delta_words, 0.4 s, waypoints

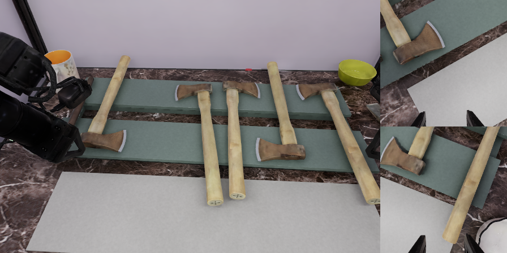R 352 397 343, -16 88 46, 95 1 32, 43. L -230 399 357, 24 88 41, 85 1 -52, 42. Camera 562, -1 70 71, 100 1 0

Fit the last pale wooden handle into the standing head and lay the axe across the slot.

R down 1 near 2 tipaway 0 open 1 L right 0 tipaway 0 close 1
